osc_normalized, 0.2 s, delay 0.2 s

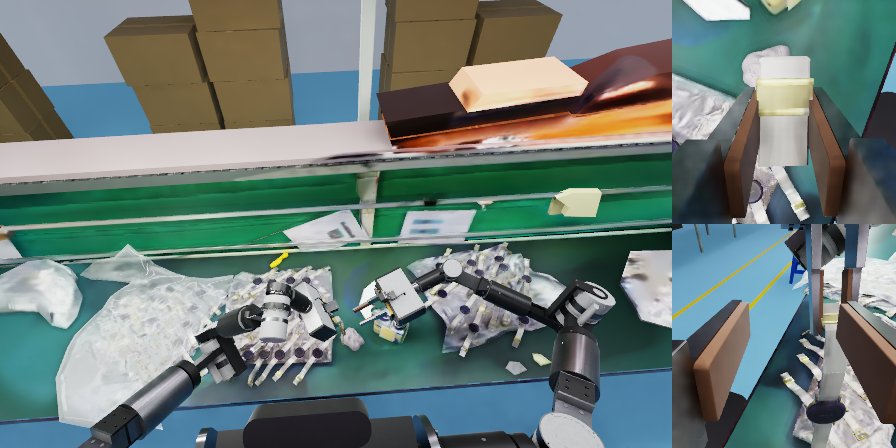R 376 -122 291, -30 92 -24, 95 31 0, 36. L 385 -42 250, 16 -40 -90, -94 -34 -2, 17. Camera -58 -39 1146, 68 -3 -73, -7 -100 -2

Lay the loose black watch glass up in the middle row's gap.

[0.000, 0.000, 0.000, 0.000, 0.000, 0.000, 0.03, 0.544, 0.421, -0.019, 0.099, 0.064, 0.203, 0.70]
